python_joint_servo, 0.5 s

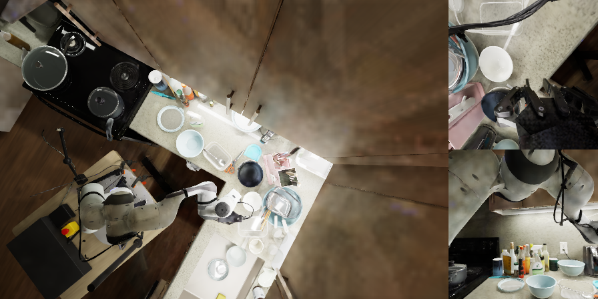R joints -40 37 1 -88 -4 134 -89, 570 -478 270, 9 -14 -99, -79 59 -15, 41. Camera 692 -266 1555, 4 4 -100, 76 -65 0
arm.servo_j([-0.704, 0.643, 0.023, -1.539, -0.061, 2.334, -1.551])
arm.gripper.move(0.041)

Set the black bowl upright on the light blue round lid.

arm.servo_j([-0.600, 0.761, 0.089, -1.342, -0.051, 2.311, -1.537])
